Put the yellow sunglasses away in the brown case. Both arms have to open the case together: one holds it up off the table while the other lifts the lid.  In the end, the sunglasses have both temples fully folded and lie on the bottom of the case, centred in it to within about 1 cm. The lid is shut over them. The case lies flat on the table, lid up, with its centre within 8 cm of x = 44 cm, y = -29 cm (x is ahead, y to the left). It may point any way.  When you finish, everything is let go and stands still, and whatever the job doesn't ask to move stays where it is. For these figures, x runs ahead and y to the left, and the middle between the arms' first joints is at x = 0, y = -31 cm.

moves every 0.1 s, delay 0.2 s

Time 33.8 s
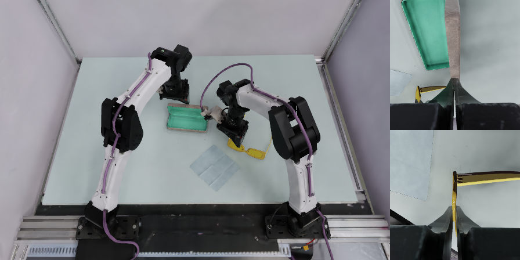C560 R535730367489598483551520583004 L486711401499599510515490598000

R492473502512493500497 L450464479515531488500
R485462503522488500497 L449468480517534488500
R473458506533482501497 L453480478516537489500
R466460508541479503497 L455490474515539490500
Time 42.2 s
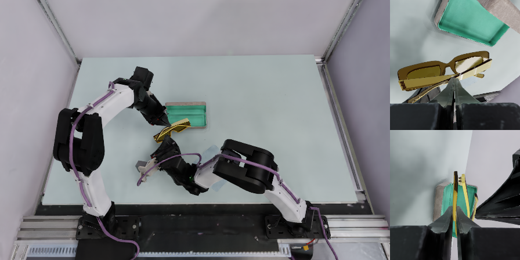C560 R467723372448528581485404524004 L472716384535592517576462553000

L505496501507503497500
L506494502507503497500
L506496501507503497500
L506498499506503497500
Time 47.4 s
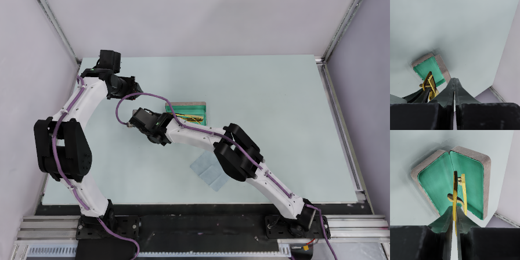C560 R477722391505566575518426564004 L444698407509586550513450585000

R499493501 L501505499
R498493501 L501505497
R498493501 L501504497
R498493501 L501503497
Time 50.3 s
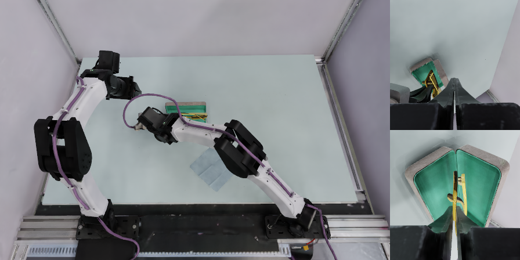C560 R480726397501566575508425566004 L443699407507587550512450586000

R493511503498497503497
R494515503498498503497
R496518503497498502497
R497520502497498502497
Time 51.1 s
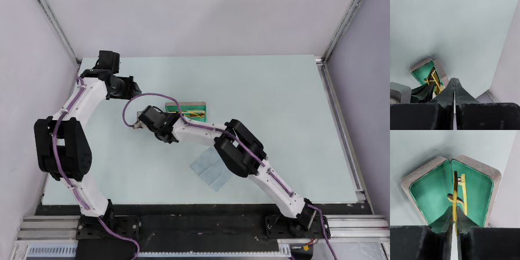C560 R478725398497565576509424565004 L443699407507587550512450586000

R498521499496498500497
R499521499496498500497
R501519499496499499497
R502515498497500498497
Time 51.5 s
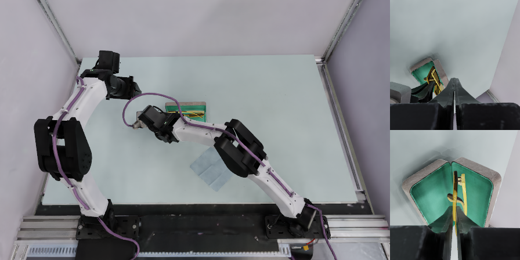C560 R477727399495565575509425566004 L443699407507587550512450586000

R501508499
hold
R500497499
R500497499
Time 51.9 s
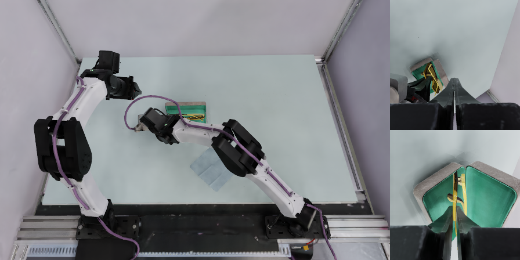C560 R478731398496567574508427568004 L443699407507587549512450586000

R500498499
R500498500
R500498500
R500498500
R499498500
R499498500
R499498500
R499498501
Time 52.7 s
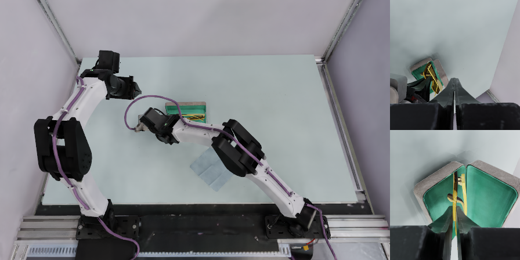C560 R478731398497568573507427568004 L443699408507587550512450586000

R499498501
R499498501501500501514 L500500500500500500540
R499498501501500501511 L500500499500500500540
R499498501501500501509 L500500500500500500540
R499498501 L500500500500500500540
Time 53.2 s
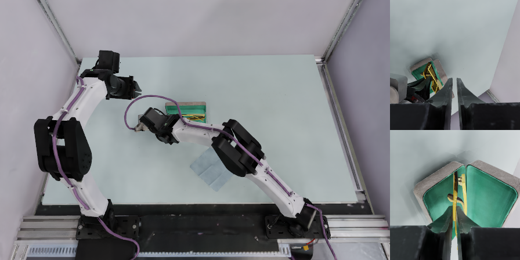C560 R478731398497568573507427568015 L443699408507587550512450586037

R499498501 L500500500500500500540
R499498501 L500500500500500500531
R499498501 L500500499500500500509
R499498501
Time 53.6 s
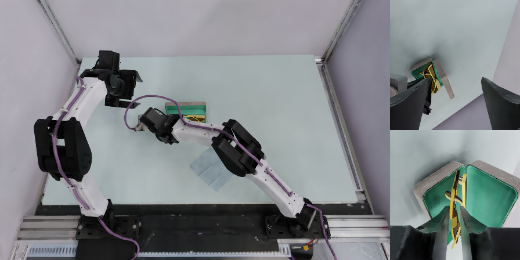C560 R478731398497568573507427568015 L443699408507587550512450586079

hold
hold
hold
hold
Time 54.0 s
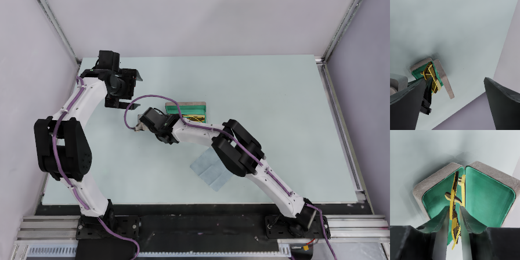C560 R478731398496568574508427568015 L443699408507587550512450586085

hold
R502495494
R502491488
R503485482
R502476478
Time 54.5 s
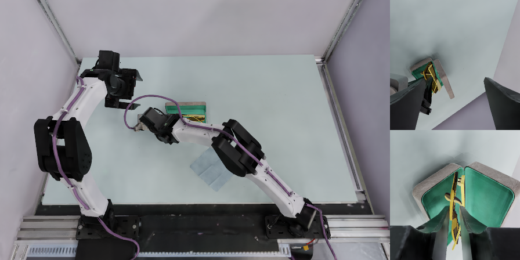C560 R478732398497568573508427568015 L443699408507587550512450586085

R505462474
R510453472501499502500
R531451467500498503500
R549452465498497505500
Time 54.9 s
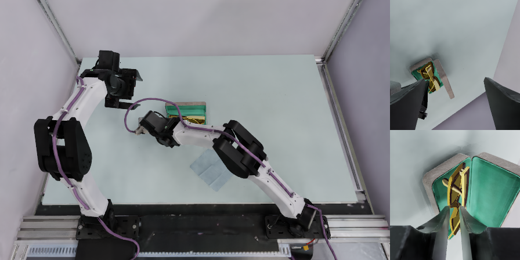C560 R480727392496568573507427568015 L443699408507587550512450586085

R562458463497496507500 L513505497498500500500
R562460467496494511500 L525511495496500501500
R560464472496493513500 L545520491494500501500
R561469473496492512500 L561529489491499501500
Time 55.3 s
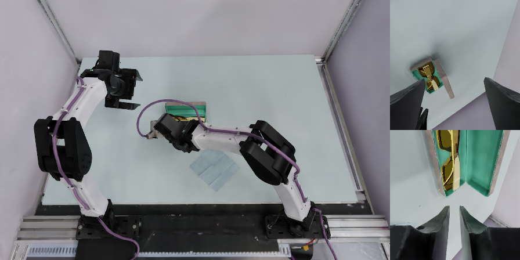C560 R496716381494569572507429570015 L444699407508587549512450586085

R551476475496491510500 L567536488489497502500
R541482476495491508500 L566538489488494502500
R526489482495491506500 L554529493491493502500
R518497485495492503500 L544521497493492502500
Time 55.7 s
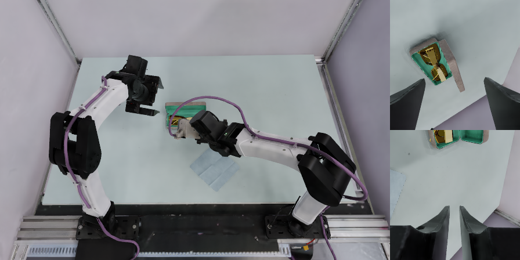C560 R519704373483569570515431571015 L467709402509591540519459589085

R510505488495493500500 L528513500496491502500
R504509490495494499500 L519510501497492502500
R502509492495495498500 L508507502498493502500
R501508493495496498500 L502505502498494502500
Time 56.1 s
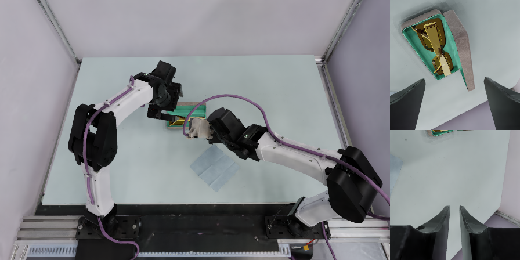C560 R523701371478568570515432572015 L480714400508593535517464592085

R502507494496497498500 L499503503499495502500
R502507494496497498500 L498503503499495502500
R502506495497497499500 L498503503499496502500
R502505496497498499500 L499503503500496502500
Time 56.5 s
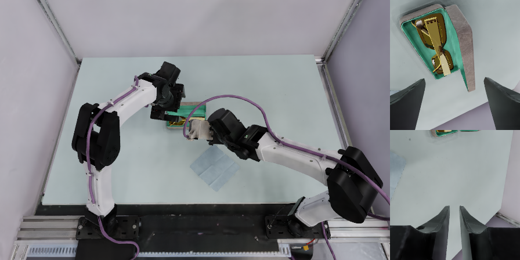C560 R523702370477570568513433573015 L481714400507594534516465593085

R502503497 L499503503500497501500
L499502501
hold
R500498501
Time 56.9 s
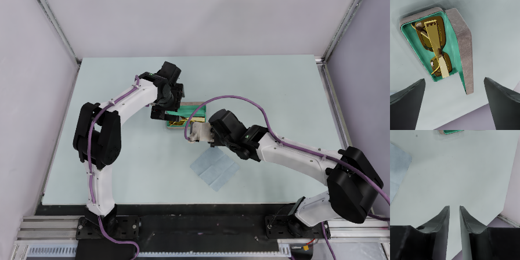C560 R523703369477572565511435575015 L481715400505594534513466593085

R500498501
hold
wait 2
R500499501501500500540 L499508506495497501500
R499499501501500500540 L497517513490493501500
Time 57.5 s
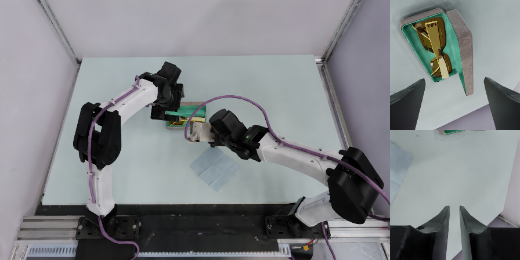C560 R523703369476572565511435575015 L480715400505594534513466593085

R499499501501500500540 L497523510488493501500
R500499501501500500535 L494529499486495501500
R499499501501500500529 L490521484487496501500
R500499501501501500515 L491509480491497500500
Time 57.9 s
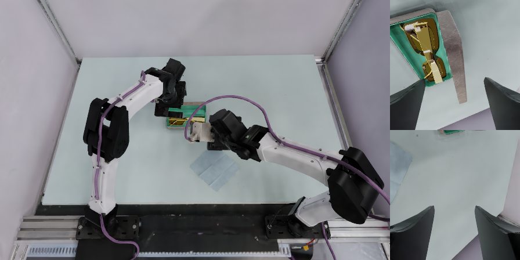C560 R523703369476572565511435575071 L482721404501596527510473596085

L492501479495498498500
L493500476496498498500
L494498472497499498500
L497490475500499497500
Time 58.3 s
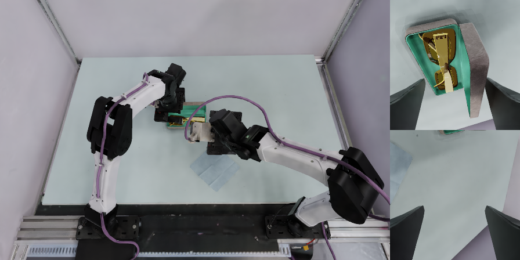C560 R523703369476572565511435575086 L480727399498598518509482598085

L498489475501499496500
L500491474501500496500
L500493476502500497500
L501493479504500496500
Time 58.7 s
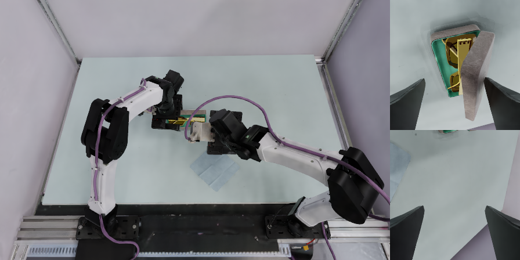C560 R524703369477572566511435575086 L478727392498598518508483598085

L493475485510499496500
L485458489516499495500
L476442496521499495500
L472436501524499496500
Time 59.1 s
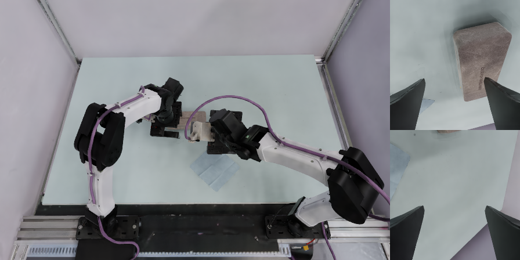C560 R524703369477571566511434574086 L477725385499598520508480598085

L478456504518500498500
L483479504511500500500
L489499503504501502500
L491507500
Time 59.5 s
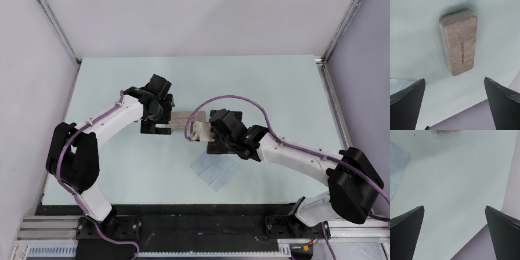C560 R524703369477571566511434574086 L472707386504592540505460592085

L492505500
L492505500
L493503500
L495500501
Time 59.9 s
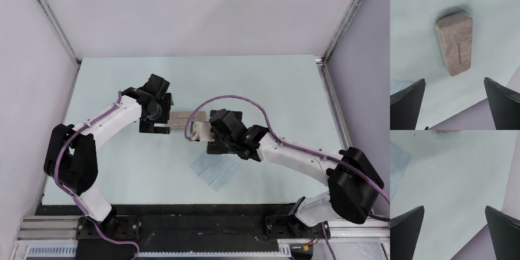C560 R524703369477571566512434574086 L471708385503592540507460592085

L499497501
L500497500
L500497500
L500497499
